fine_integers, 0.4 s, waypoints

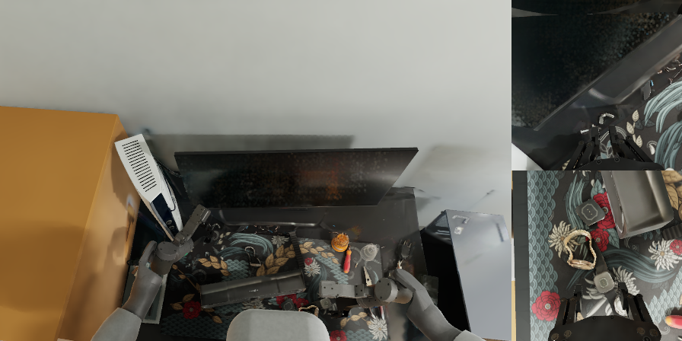R 249 -183 75, -2 48 -88, 100 1 -1, 47. L 470 223 51, 64 -37 -68, -49 -87 1, 14. Camera 48 51 1325, 45 2 -89, 8 -100 2
24942,-18319,7477,-19267,-19468,-4782,4720,46956,22271,5095,26120,-6794,11376,1360

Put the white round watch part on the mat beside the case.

28978,-23918,6109,-20492,-19031,-4636,4498,46974,22358,5061,26149,-6829,11360,1306
